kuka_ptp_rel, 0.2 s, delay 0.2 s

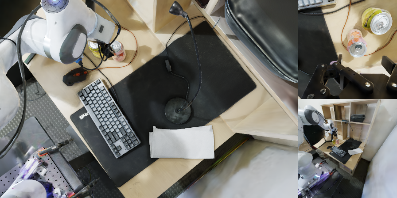R joints 26 34 0 -90 -10 132 45, 676 295 183, 18 -5 -98, 26 97 -1, 88. Camera 621 -42 989, 6 8 -100, 80 -60 0

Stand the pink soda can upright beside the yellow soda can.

END
